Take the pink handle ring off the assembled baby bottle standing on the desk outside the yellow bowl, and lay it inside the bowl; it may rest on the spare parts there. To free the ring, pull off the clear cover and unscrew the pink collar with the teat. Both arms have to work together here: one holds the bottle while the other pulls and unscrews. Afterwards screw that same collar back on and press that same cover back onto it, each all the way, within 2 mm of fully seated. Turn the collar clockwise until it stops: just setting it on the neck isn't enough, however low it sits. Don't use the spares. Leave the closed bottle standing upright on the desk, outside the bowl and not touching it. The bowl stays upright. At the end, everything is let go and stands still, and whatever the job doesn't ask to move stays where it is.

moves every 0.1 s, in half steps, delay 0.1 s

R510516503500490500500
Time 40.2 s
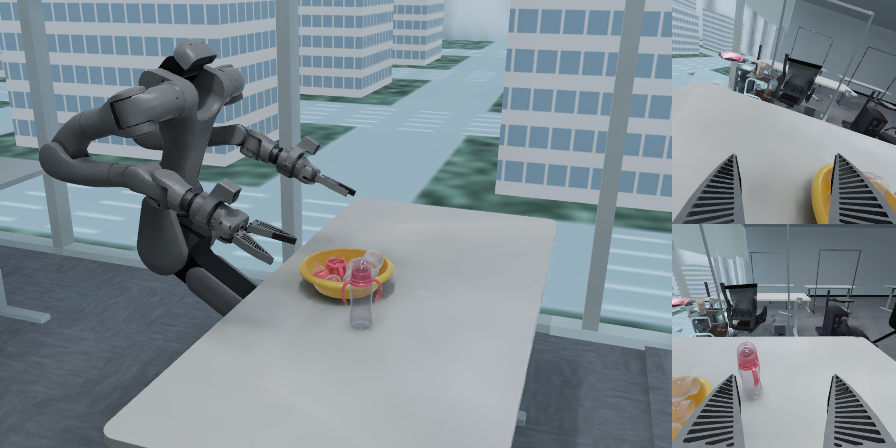C520 R470662630587535466464499407118e324626703 L511668754588538470481471406119e352622792

R519532506500482500500
R531546508499480498493
R537554508499480498493
R527538505499486498500
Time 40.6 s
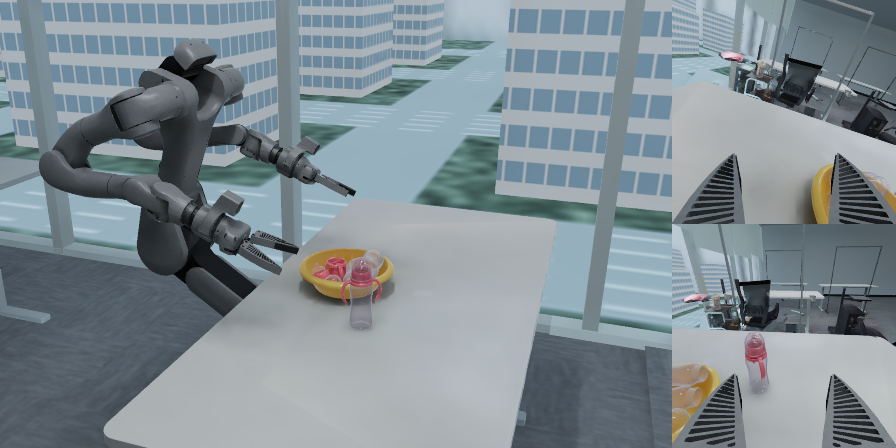C520 R474672632591535478477499403111e326633697 L511668754588538470481471406119e352622792

R529536505499488498495
R535548509499486498495
R539556508499486498500
R543554508499486498500
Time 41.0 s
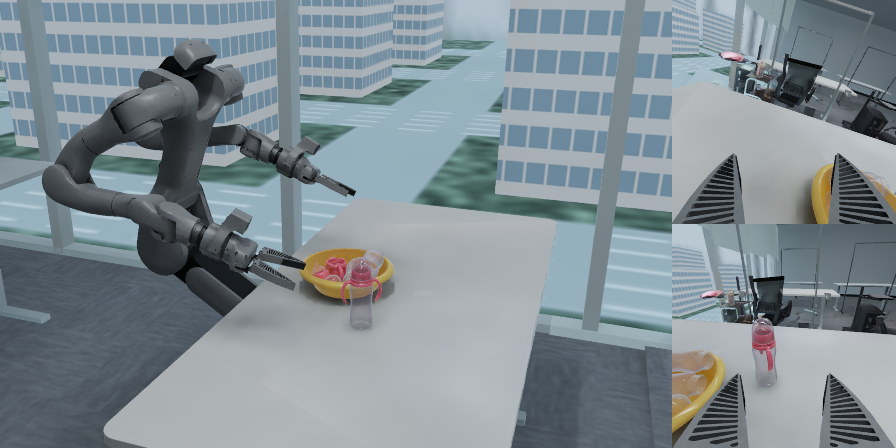C520 R478681633592535485484499401107e329640690 L511668754588538470481471406119e352622792

R546554509499484498500
R548552509499484498500
R532528506499492498500
R536524504499492498491
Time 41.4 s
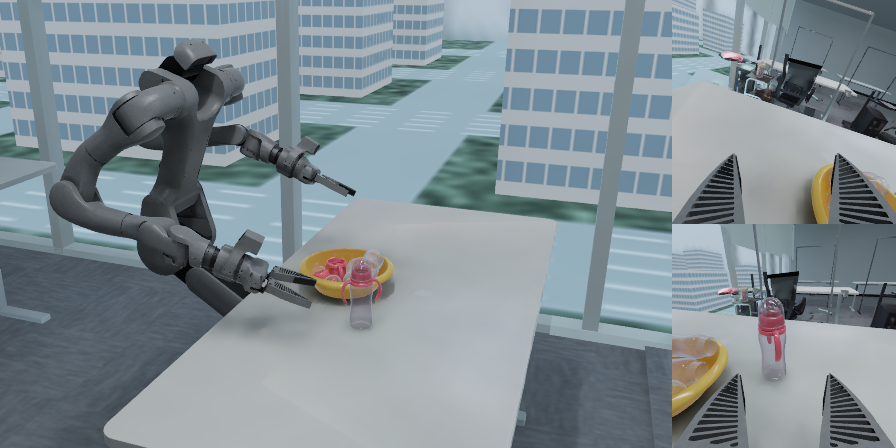C520 R487693635594535495494500400107e337649682 L511668754588538470481471406119e352622792

R545536507499488498491
R549536506497486499500
R539526503497490499500
R533516503497492499500
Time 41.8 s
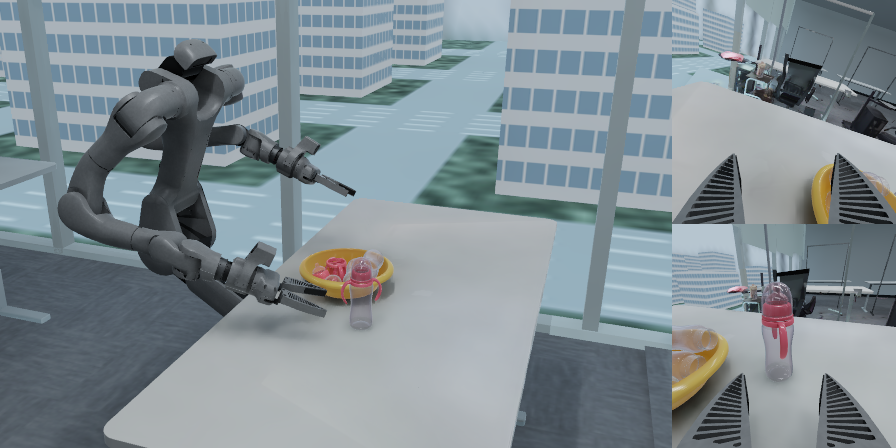C520 R494700636594534502502500400097e343654676 L511668754588538470481471406119e352622792

R531512504499492498500
R529508503499492498500
R524506502499494498500
R520502503499494498500
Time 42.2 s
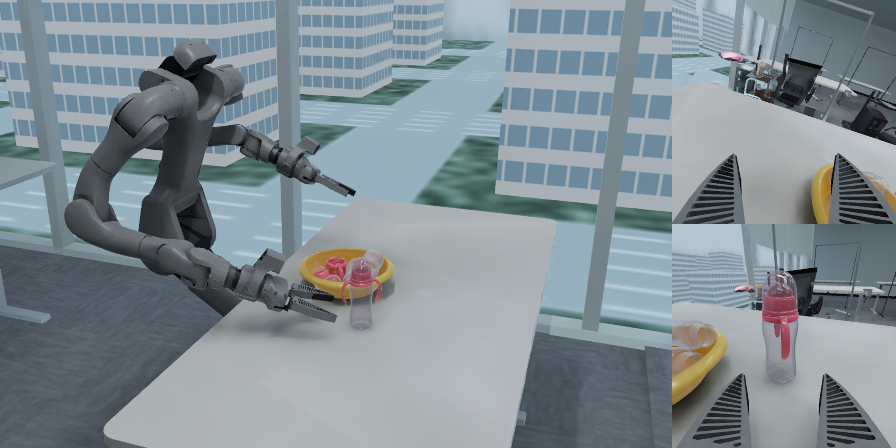C520 R498703637594534506506500400097e347657673 L511668754588538470481471406119e352622792

R517502505
R514500504
R511502502500496500500
R511502502
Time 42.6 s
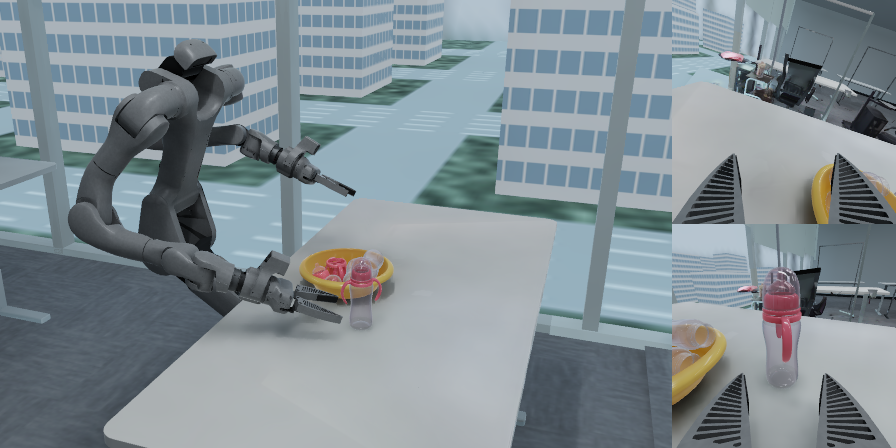C520 R501704637594534508509499400097e350658671 L511668754588538470481471406119e352622792

R513502502
R510504503
R504502501
hold
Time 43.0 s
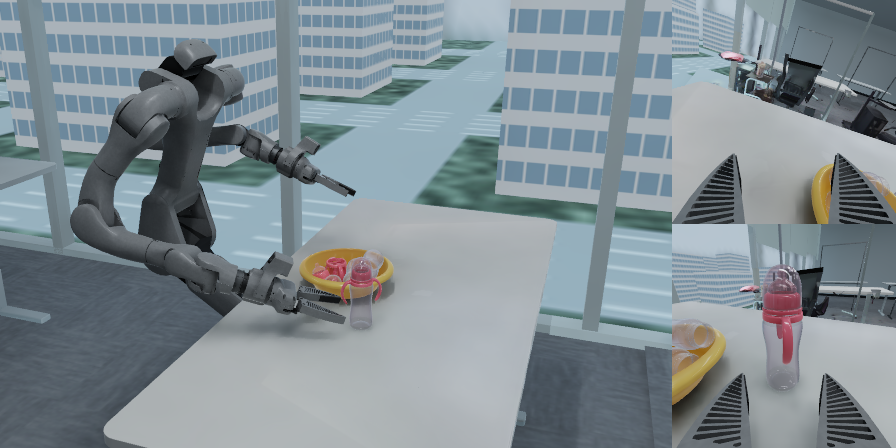C520 R503704638594534509510500400097e351659670 L511668754588538470481471406119e352622792

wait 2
R516504503500498500494
R530508506500498500494
R544512506498498501495
R546512503
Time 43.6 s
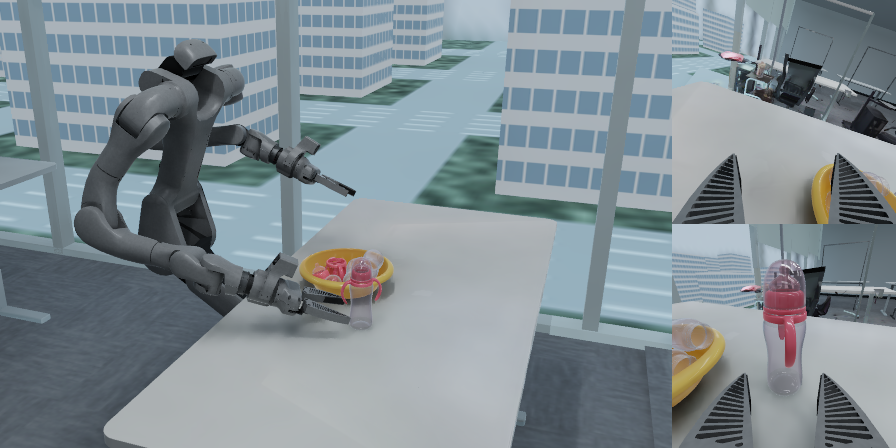C520 R508706639593534510511500401091e355661669 L511668754588538470481471406119e352622792

R538508499
R532508499
R528508501
R523506500
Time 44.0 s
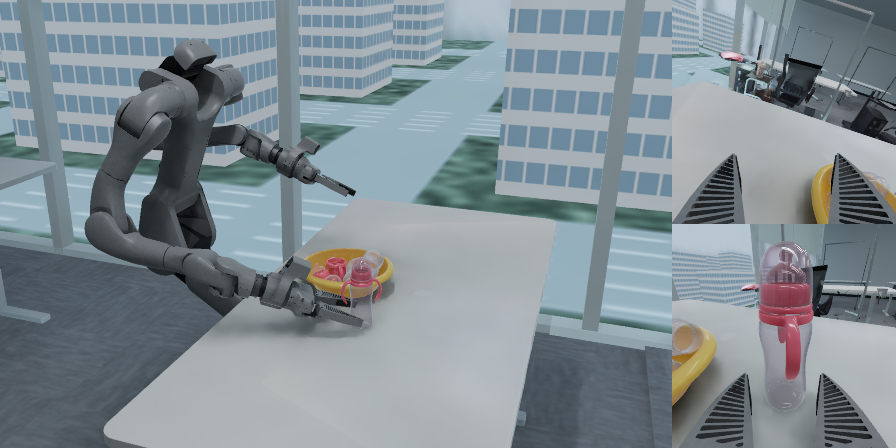C520 R514708640593534510511499401090e361663668 L511668754588538470481471406119e352622792

R519506500
R515506499
R508502499
R508502499499500498495
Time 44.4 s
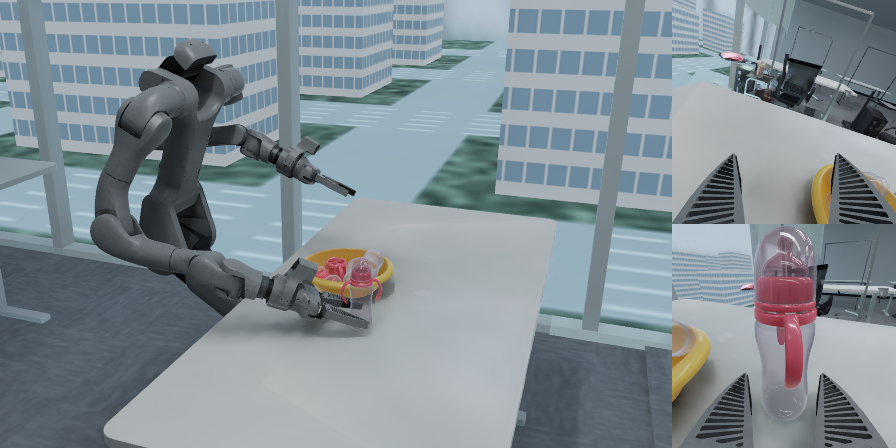C520 R517709640593534510511499401090e364664668 L511668754588538470481471406119e352622792

R511504500499500498495
R513502500
R513500500
R509500501
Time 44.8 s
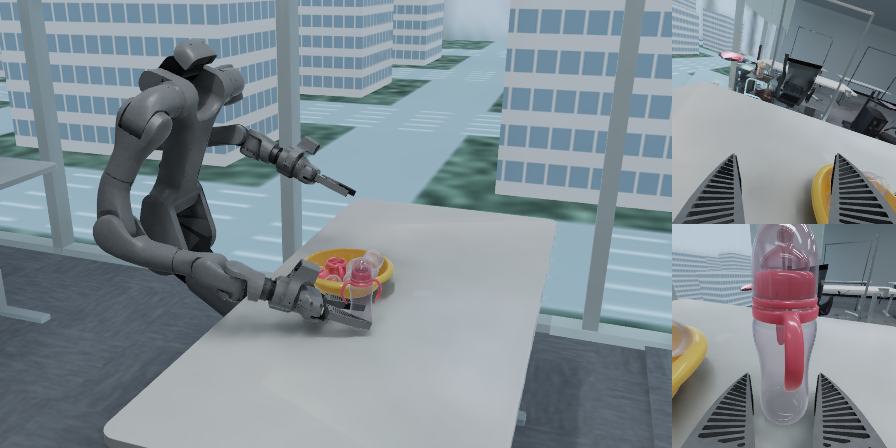C520 R519710640594534510511499401085e365664668 L511668754588538470481471406119e352622792

R504498501500500500462
R502498499500500500462
R502498499500500500482
R502498499500500500483
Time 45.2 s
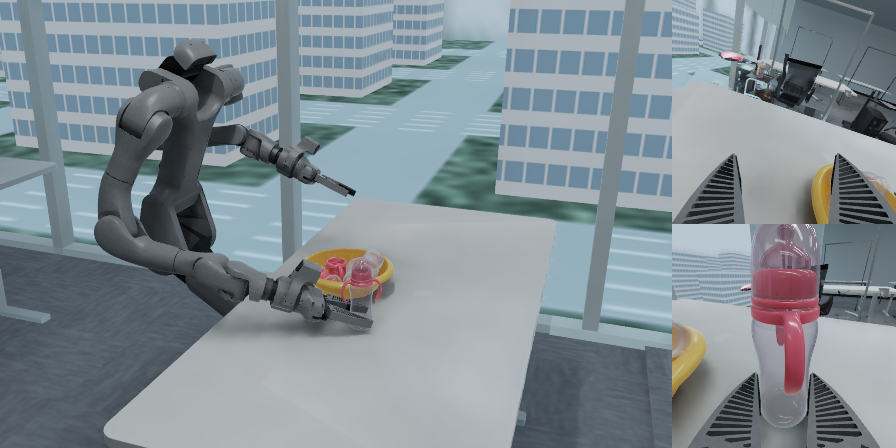C520 R519710640594534510511499401065e365664668 L511668754588538470481471406119e353623794

R502498499500500500483
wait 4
R494486500 L495498493509514501500
R490472501 L490496484520526502500
R470480506 L487488469522532501500e538512590
R453492510 L485486465522534503500e547512596
R445502513503496501490 L482486460522534503494
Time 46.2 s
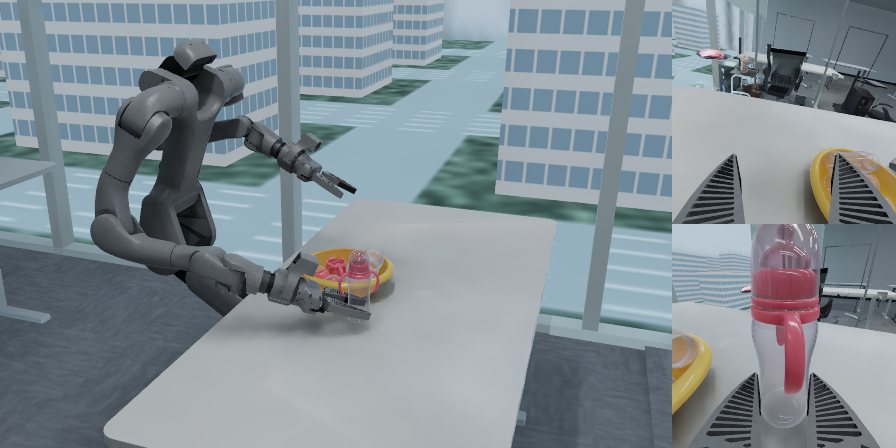C520 R515705641594534510511498401065e361663668 L508668752580546460463485408119e360623808

R445504513502492499490 L480482454522534501494
R445506511500492500490 L474480450522534501495
R445506511501494502490 L469486449526534501500e629414667
R445504513501494502490 L463490443527536503500e642422630
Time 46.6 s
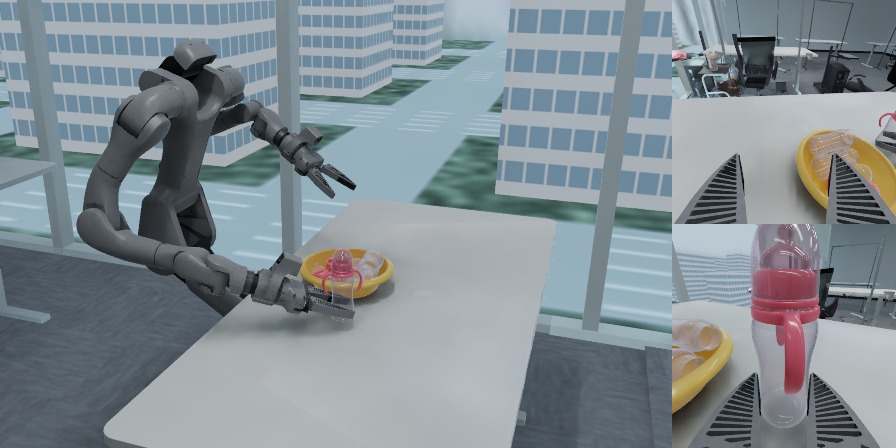C520 R506705642593533514516499401065e354660668 L505664745571552452447495416112e374620828

R445504513500494500490 L462490439527538503500
R445504513500494500490 L465488444526536501495
R445504513503494501490 L474482450527534497495e663446546
R446502515503492501490 L478484450527534497500e670406535
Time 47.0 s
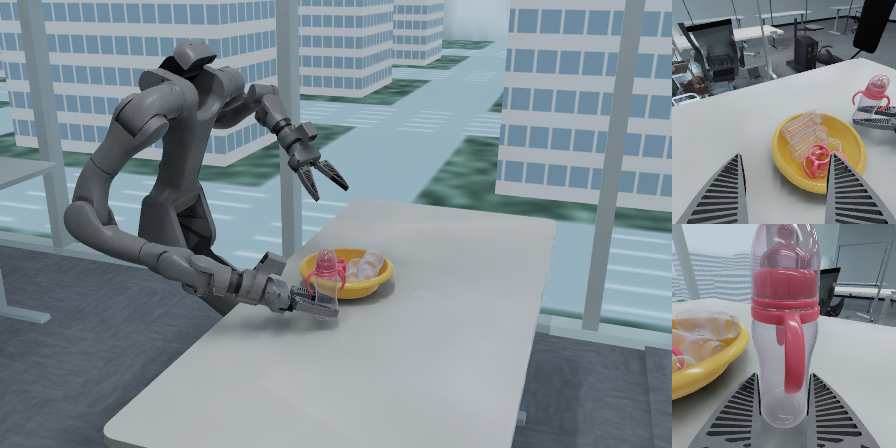C520 R495706645592534519521499402065e346656669 L496661732555564446426508433106e407607846

R447502517500492500490 L472488446525534500500
R447504519500494500490 L472488446523534498495
R446504521500494500490 L470490445523534498495
R449502524500494500490 L470490445523534500500
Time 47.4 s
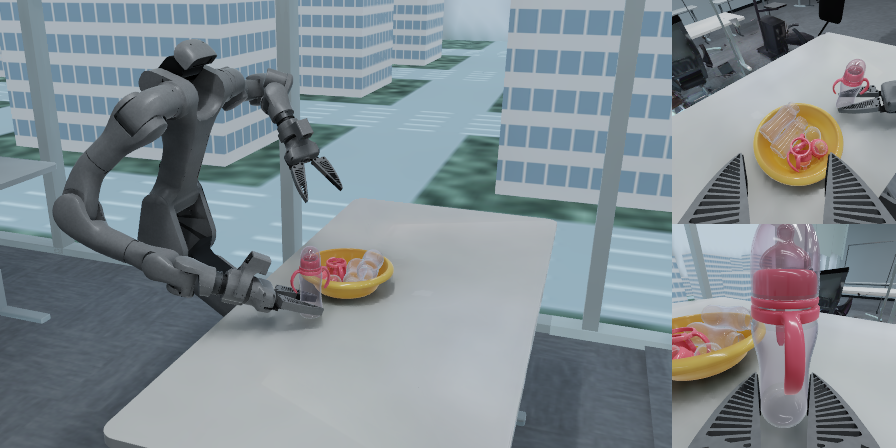C520 R485706648591534524526498403065e339652669 L489660722541574446412516455101e436589846

R451502528503494501490 L469492449516536498500
R470500517 L483496470510522499500
R487500505 L499498490510504499500e552518479
R479498514500496500490 L498486475507514495500e577508471
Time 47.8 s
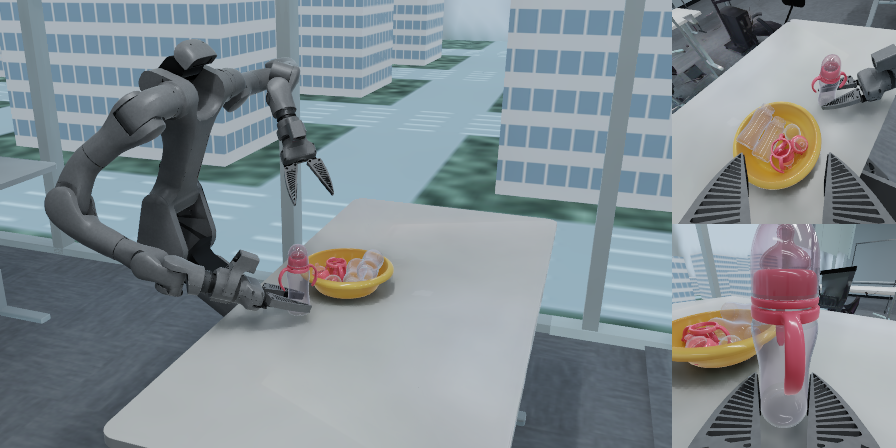C520 R479706652590534526528499404065e335649671 L482662716530579447406515470101e451580840

R481500513 L512472468516512490500e674540428
R473500520500496500490 L502466453525522491500e726492384
R466500531500496500490 L483460428531538491494e762428335
R463502539500494500490 L464456409541556490494e777364287
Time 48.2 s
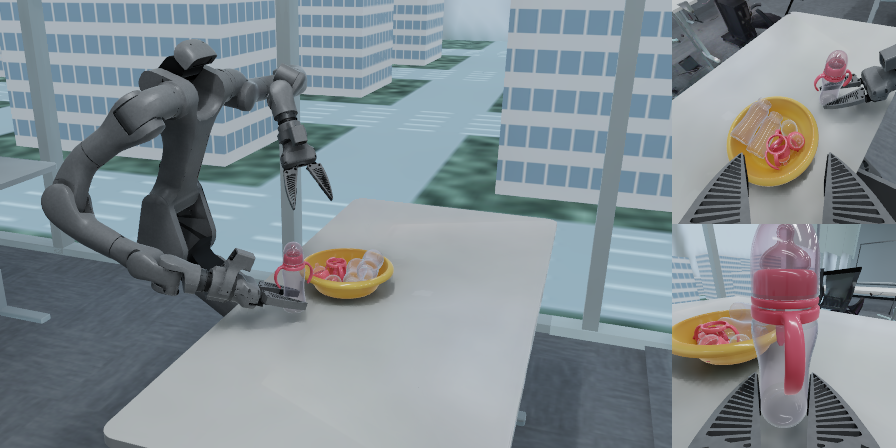C520 R474706656590534529531499405065e332647672 L483664714528580447406512468098e459587837

R465504544500494500490 L444460401553572488495e785326238
R468504547500492500490 L432466403566584483500e776284194
R470502547502492499490 L422482413579596476500e754244156
R472502548501494502490 L422500430589604471500e718210126
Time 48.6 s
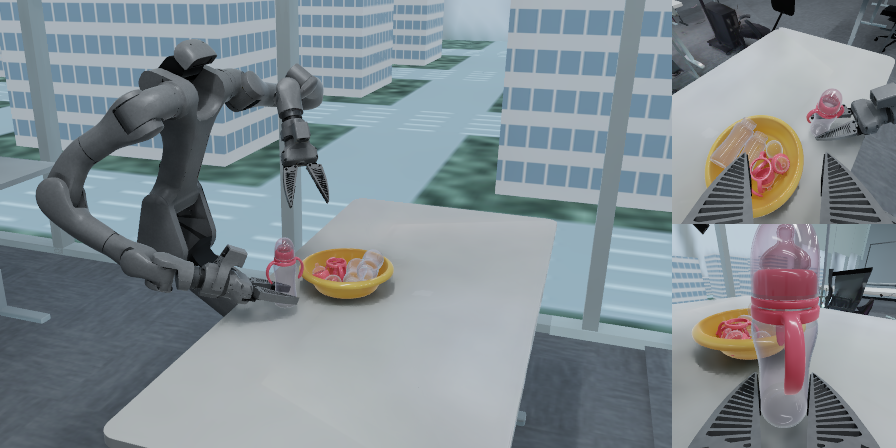C520 R469706664588533533536499407065e328643674 L478657697515578439403501477093e478591825

R472504548501494502490 L430524451599606461495e669188107
R474502547500494500490 L445544471604604453495e613184101
R474510545 L468560488603598449500e553204110
R476514540500498500490 L493562498594588448500e495244145
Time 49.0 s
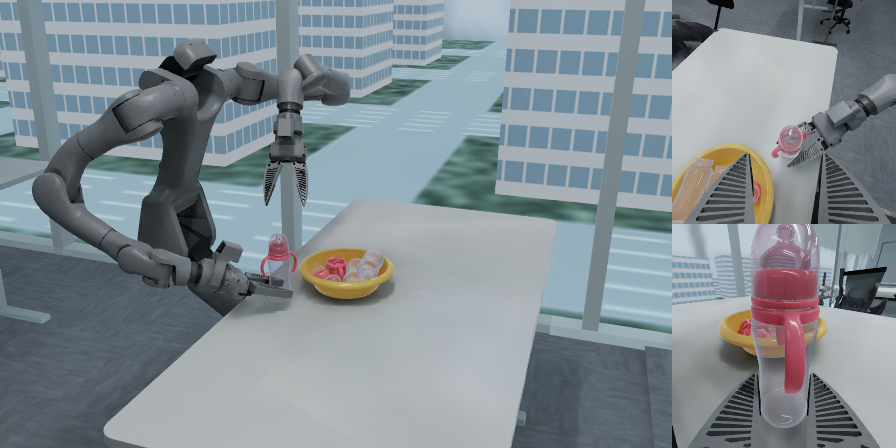C520 R465706673587534537540498408065e326640676 L463655683494585448401500511088e497580798

R483512523 L526546508572562451500e456302238
R491514510 L528526496549542466495e428348315
R494516506 L504498469523528486495
R496516506 L486496473512520498500
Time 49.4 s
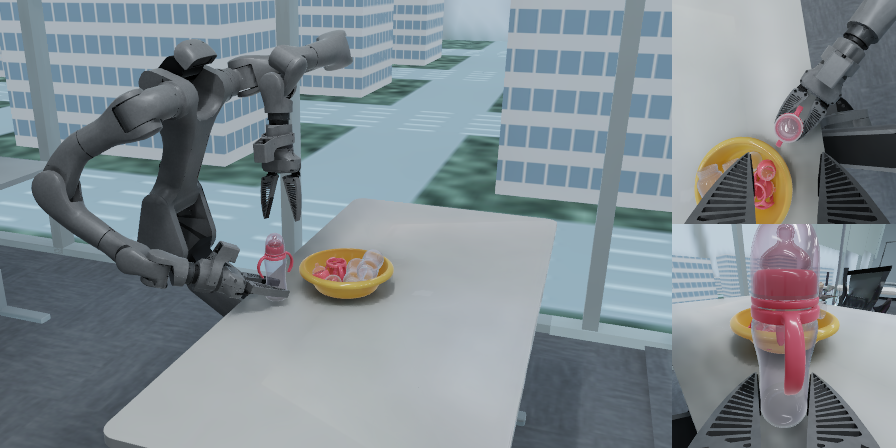C520 R462709678586534537540499408065e325639678 L463662681501599487414508550083e493549755

R499510503 L488500485510514499500
L492502490510512499500e468472465
L494502489508510499500
L491500486506510500500
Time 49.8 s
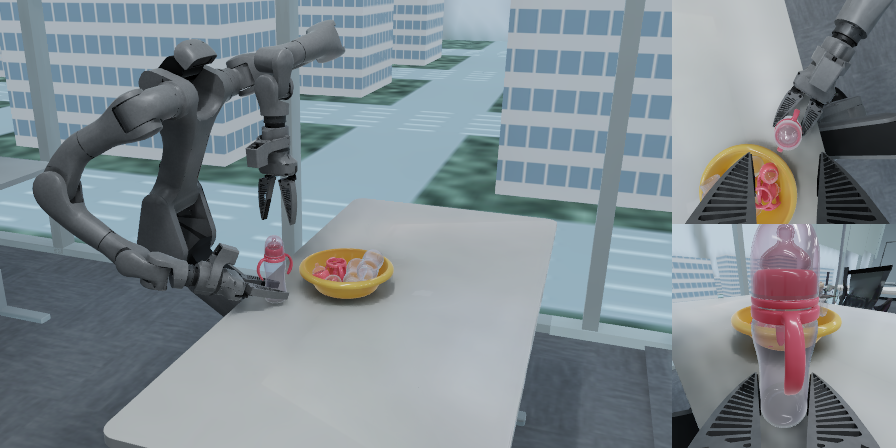C520 R462710678586534537540499408065e325639678 L461663678501600494419504558083e487543746

L492502490506508500500e475482477
L494502494506508500500e472476480
L495498487504508501500
L493500487504508501500
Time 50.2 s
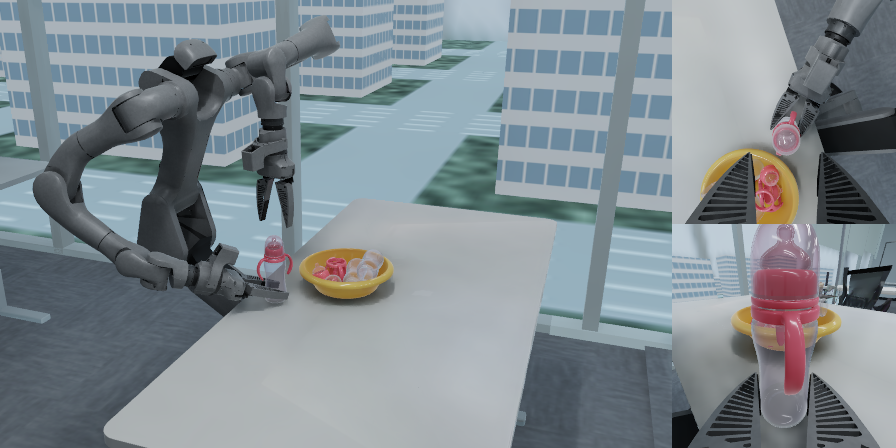C520 R462710678587533537540499408065e325639678 L460663677500600498422501563083e482540742

L495502493503506501500e467472486
L497502497e472470493
L500492494
L496498501
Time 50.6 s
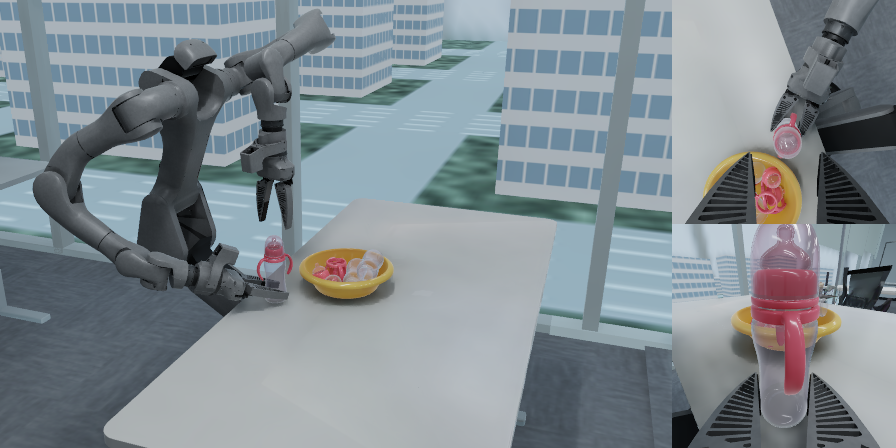C520 R462710678587533537540499408065e325639678 L460663675500600499424500565083e479537740

L496500501
L496500501
hold
hold
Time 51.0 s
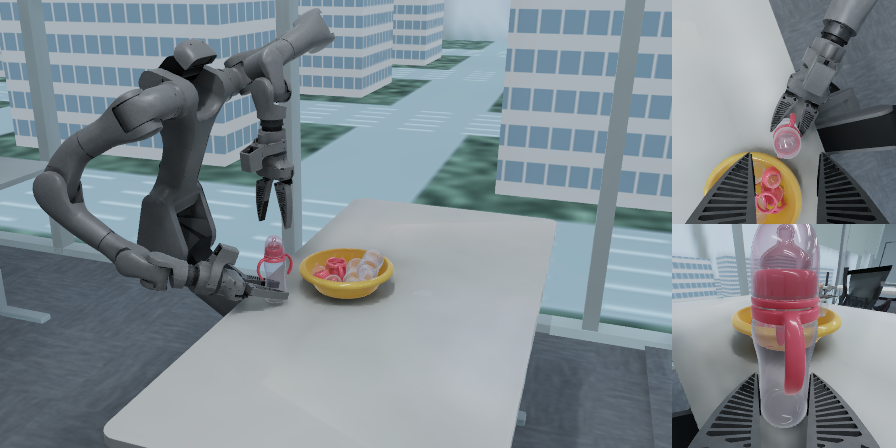C520 R462710678587533537540499408065e325639678 L459663675499600499424500565083e479537739

L496520501502500499495
L496538501502500499495
L497548499500500500495
L497548499e486500484
L496550499498500501495e478494480
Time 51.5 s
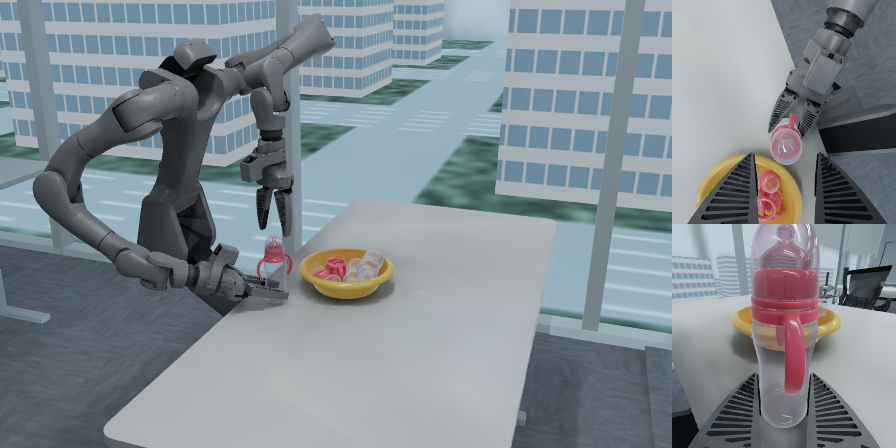C520 R462710678587533537540499408065e325639678 L459673677499600501423498564076e479540737

L501540491
L501528496
L497524497
L499524496e486500486
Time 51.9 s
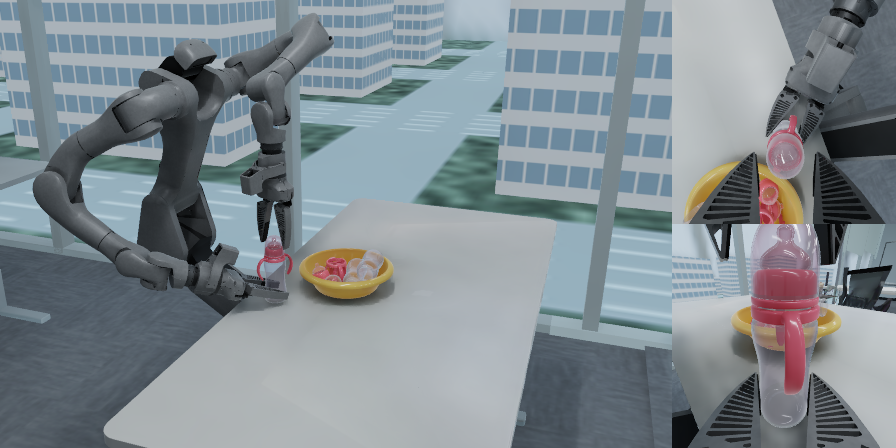C520 R462710678587533537540499408065e325639678 L459679676500600499424500565072e477540734

L499516498500500500494e485494488
L502500493499500498494
L501498496500500500488
L503500497500500500488
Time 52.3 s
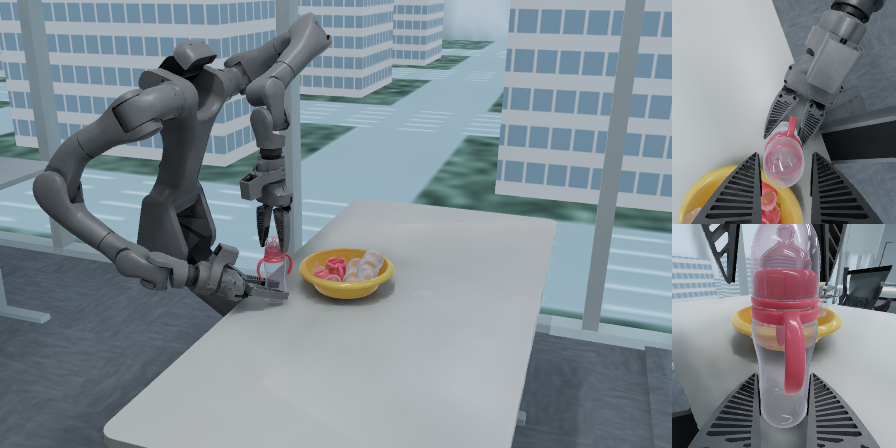C520 R462710678587533537540499408065e325639678 L458681676499600500424500565060e475540732

L503500497500500500488
L500500500500500500488
L500500500500500500488
L500500500500500500488
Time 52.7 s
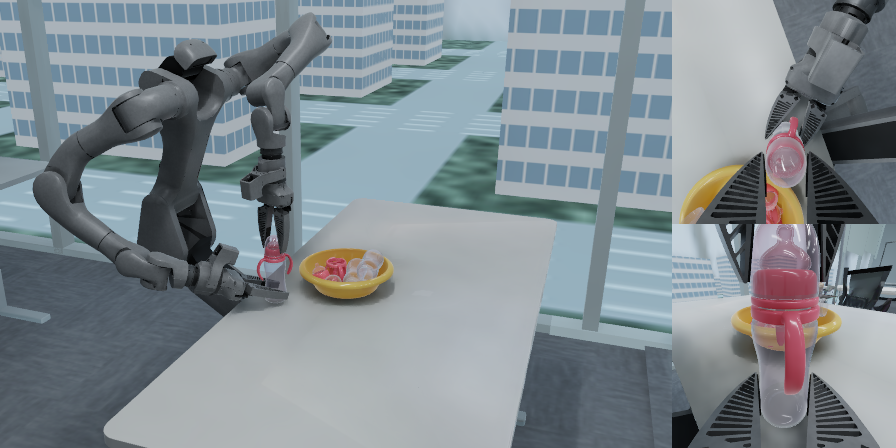C520 R462710678586533537540498408065e325639678 L459681676500600500424500565052e475540732

L500500500500500500494
L500500500500500500494
L500498500500500500494
L500494500500500500504
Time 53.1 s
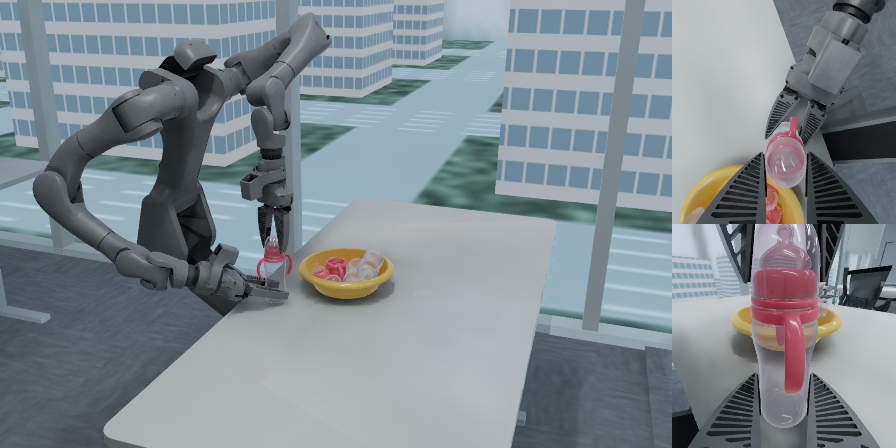C520 R462710678586533537540498408065e325639678 L459681676500600500424500565053e475540732

L500488500
L500482500
L500476500
L503470501e482472510
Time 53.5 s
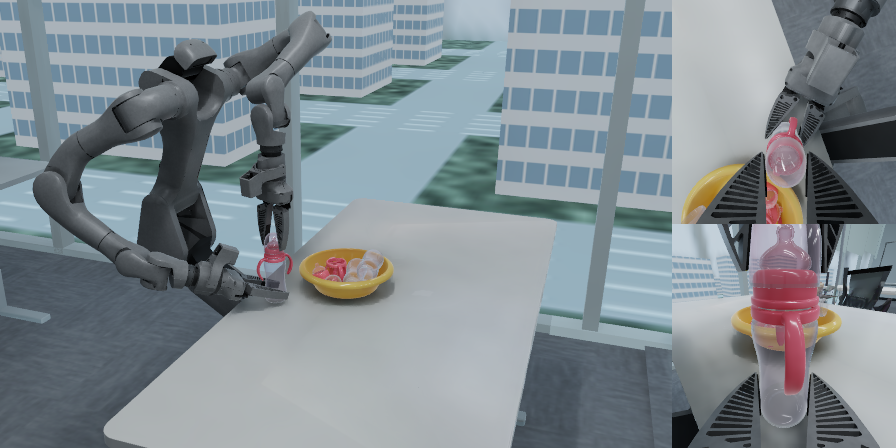C520 R462710678587533537540498408065e325639678 L458678676499600500424500565053e474538733

L503480501e483476506
L504492499
hold
hold
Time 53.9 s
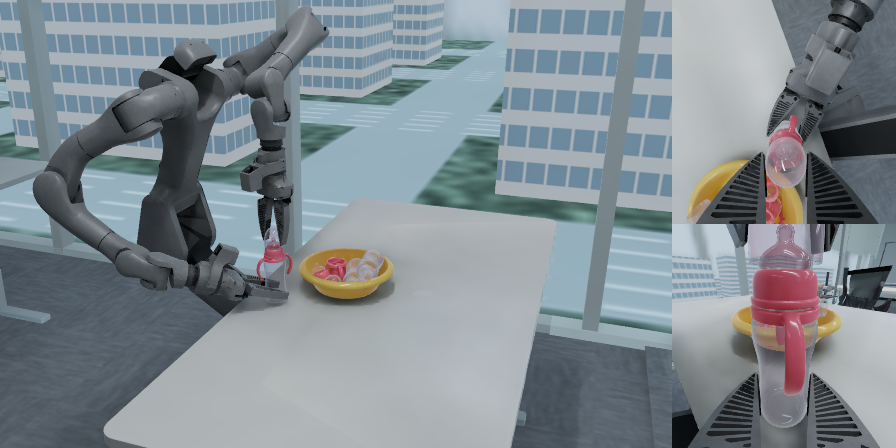C520 R462710678587533537540498408065e325639678 L459675676500600500424500565053e473535734

hold
L500480500500512500500
L500462500500522500500
L503454509497526499500
L505454521497526499500
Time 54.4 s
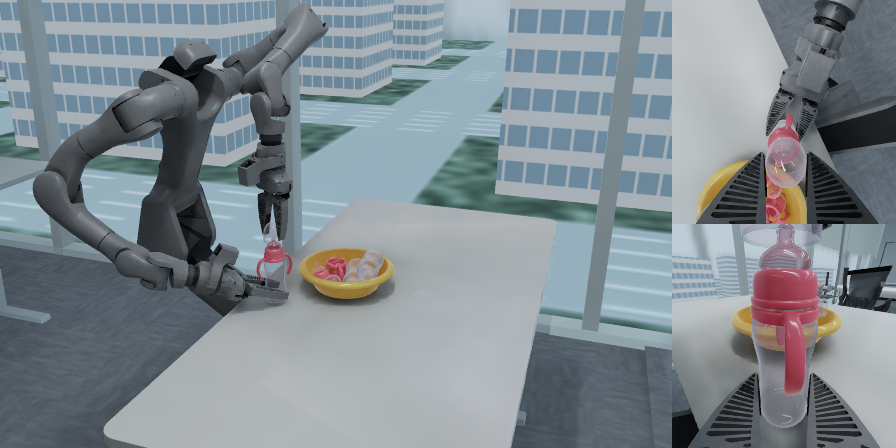C520 R462710678587533537540498408065e325639678 L458670677499600500433499574053e472532738

L510474541500526500500
L514492557500526500500
L511502568498522501500
L509504569497520499500e532498567
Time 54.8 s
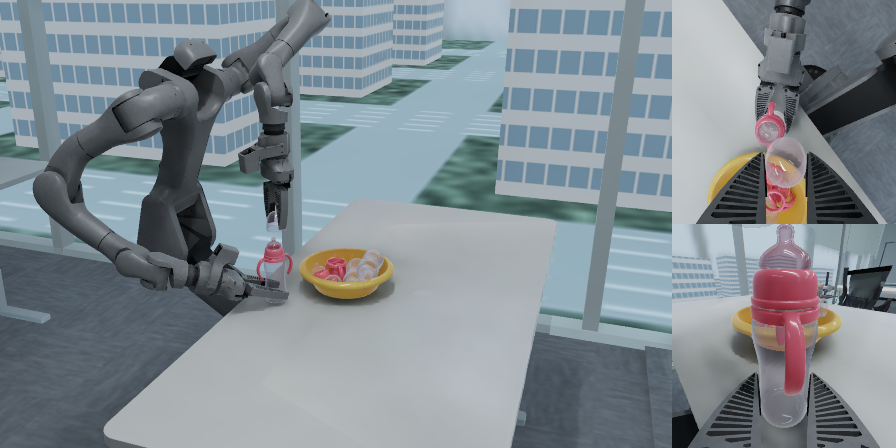C520 R462710678587533537540498408065e325639678 L460668688499600500448499585053e475528748

L511504560497518499500e530502561
L509514561500516500500
L507522563501516502500
L507524561498518501500
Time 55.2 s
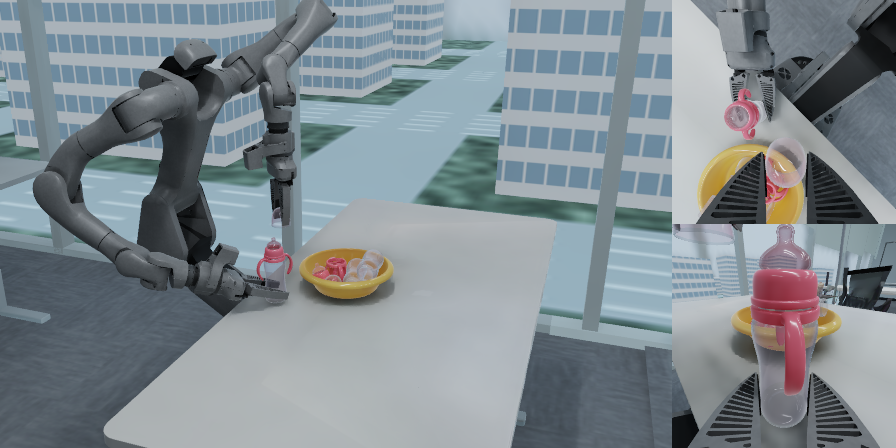C520 R462710678587533537540498408065e325639678 L462671702500600501459499591053e480529759

L506540540498518501500
L504558522498518501500e535540498
L499566515498518501500e540548486
L495572510501516502500
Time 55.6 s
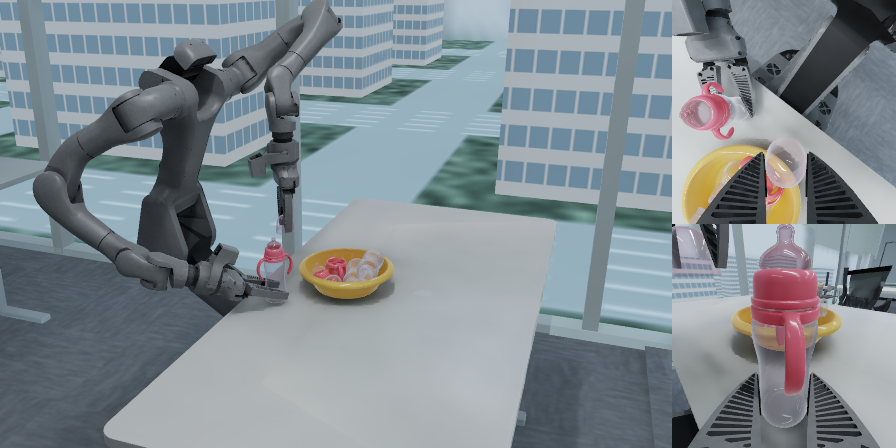C520 R462710678587533537540498408065e325639678 L464681709500600500472500596053e485534761

L494572500501518502500
L494574496498520501500
L496544495498512501500
L494544496498512501500
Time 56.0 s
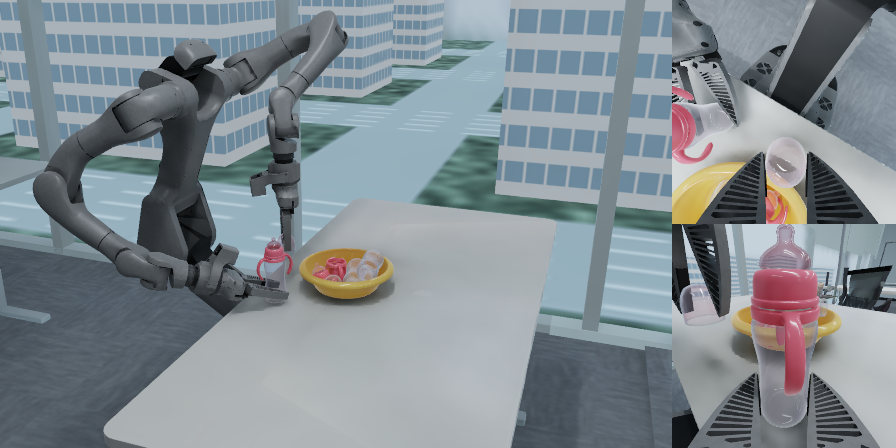C520 R462710678587533537540498408065e325639678 L463694710500600501482499598053e489542754

L502558493498516501500
L496560495501516502500e516550469
L495538493500510500500e513536483
L494532500500510500500
